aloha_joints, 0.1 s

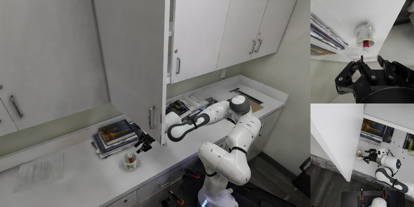R joints 78 -66 -103 -152 -42 167 -50, 499 66 166, 42 70 -58, -82 57 8, 54. Camera -58 636 1056, 48 -67 -56, -81 -59 0
[1.361, -1.155, -1.794, -2.655, -0.725, 2.918, -0.872, 0.61]

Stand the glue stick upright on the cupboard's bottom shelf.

[1.370, -1.146, -1.800, -2.654, -0.728, 2.930, -0.867, 0.61]
